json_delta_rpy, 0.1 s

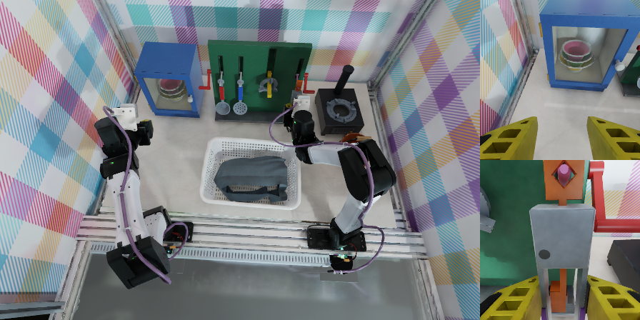R 467 -152 161, 98 2 -20, 3 -100 1, 34. L 296 385 251, 90 8 -42, 9 -100 0, 43. Camera -182 30 944, 46 2 -89, 5 -100 0

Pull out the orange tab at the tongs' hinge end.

{"right": {"position": {"x": 2.8, "y": 0.1, "z": -1.0}, "grip": 0.00}, "left": {"grip": 0.48}}
